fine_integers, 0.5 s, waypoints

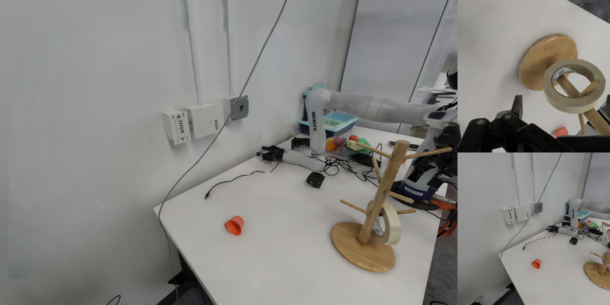R 434 -195 191, 18 53 -83, -44 80 41, 87. Camera 445 468 530, 70 -55 -46, -63 -77 -5
43353,-19494,19116,-5612,26966,7253,8720

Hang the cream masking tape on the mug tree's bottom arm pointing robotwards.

done
